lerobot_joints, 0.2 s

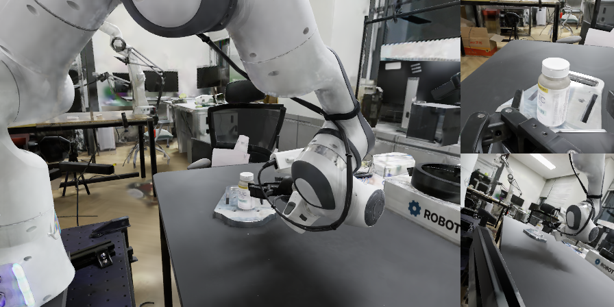R joints -42 52 31 -107 49 106 33, 538 116 124, -10 98 -17, 99 11 1, 88. Camera 142 -552 410, 40 88 -25, 91 -41 0
{"j1.pos": -42.2, "j2.pos": 51.6, "j3.pos": 30.8, "j4.pos": -107.1, "j5.pos": 48.9, "j6.pos": 105.6, "j7.pos": 33.3, "grip.pos": 99}

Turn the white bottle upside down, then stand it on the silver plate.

{"j1.pos": -41.7, "j2.pos": 52.2, "j3.pos": 30.4, "j4.pos": -105.8, "j5.pos": 47.0, "j6.pos": 105.1, "j7.pos": 34.3, "grip.pos": 100}
